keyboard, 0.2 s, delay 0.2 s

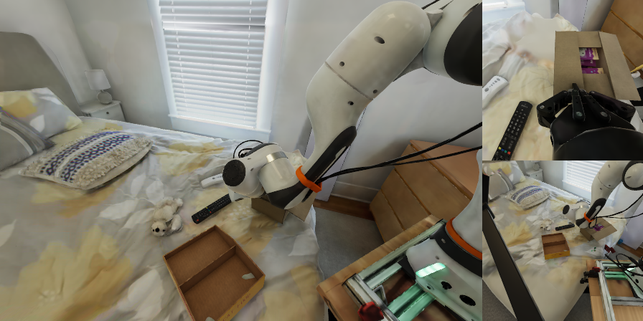R 123 526 541, 38 73 56, 82 0 -57, 0. Camera 624, 2 56 83, 100 -4 0

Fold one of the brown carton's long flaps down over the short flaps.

> d26 s33 i2 l1
